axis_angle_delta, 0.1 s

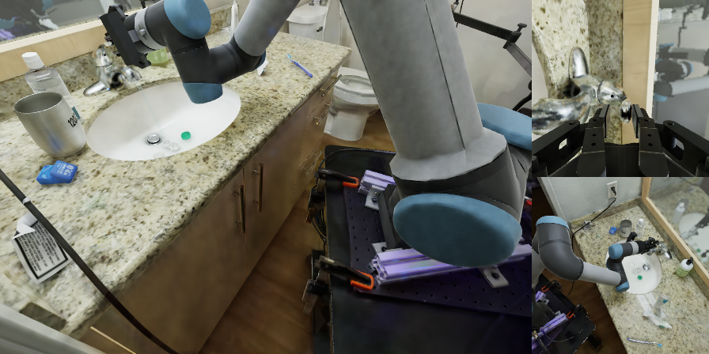R 743 -269 133, 86 -36 -36, 33 -14 93, 26. Camera 297 349 372, 7 -69 -72, -99 -13 4

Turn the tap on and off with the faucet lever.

position: -0.8 0.2 -1.9; rotation: 0.42 0.90 0.07 1.0; gripper: 2.6
